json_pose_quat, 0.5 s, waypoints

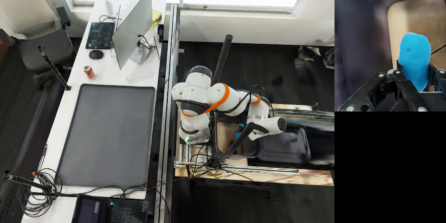R 321 -43 208, -29 25 -92, 94 -11 -33, 36. Camera -101 -597 1481, -4 46 -89, 100 7 0
{"arm": {"position": [0.321, -0.043, 0.208], "rotation": [0.196, -0.743, -0.639, 0.029], "gripper": 0.036}}

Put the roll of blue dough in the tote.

{"arm": {"position": [0.308, 0.009, 0.085], "rotation": [0.159, -0.689, -0.707, -0.020], "gripper": 0.000}}
